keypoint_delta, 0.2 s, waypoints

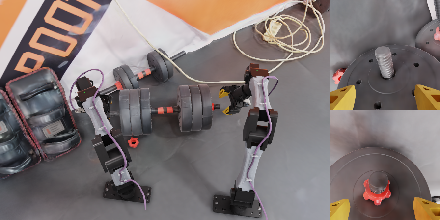R 260 1126 745, -58 81 6, 20 20 -96, 65. L -247 1093 687, 19 91 37, 9 -39 91, 61. Camera 1265, 0 84 53, 100 0 0

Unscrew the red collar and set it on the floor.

R495507506491496489477481493 L499511502499499498516495505
